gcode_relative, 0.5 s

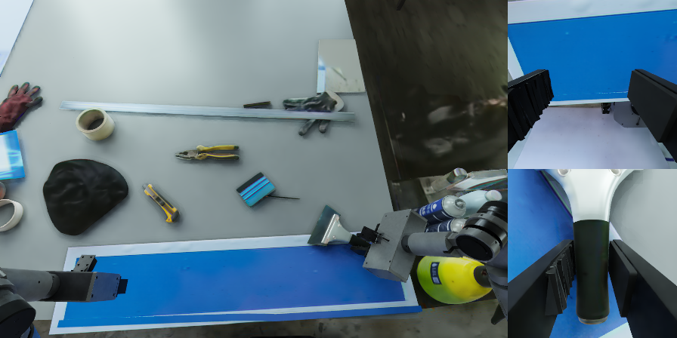R 435 -158 33, 13 21 -97, 85 -53 0, 29. L 339 443 121, -1 0 -100, -2 -100 0, 72. Camera 346 119 727, 40 0 -92, 0 -100 0

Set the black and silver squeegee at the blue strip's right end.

T1 G91 G1 X-28.9 Y-1.7 Z50.5 A-0.4 B0.2 C-13.8 S0.0
